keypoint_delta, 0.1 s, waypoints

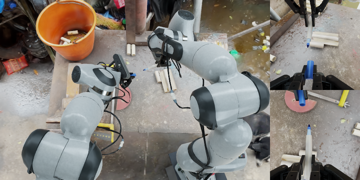R 119 1234 565, -24 96 -17, -33 8 94, 18. L -19 1233 498, 62 74 28, 40 1 -92, 17. Camera 1372, 0 95 32, 100 0 0

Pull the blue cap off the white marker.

R488492482477498519487493486 L500500500494500516507500485
